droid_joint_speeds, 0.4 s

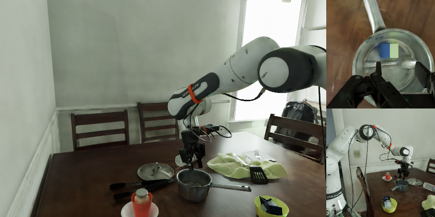R joints -13 40 -7 -85 4 107 -8, 588 -205 131, -32 7 -95, 22 98 0, 55. Camera 185 565 578, 60 -77 -22, -79 -62 3

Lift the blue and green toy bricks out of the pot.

[0.03, 0.11, 0.00, -0.09, -0.07, 0.21, 0.04, 0.36]
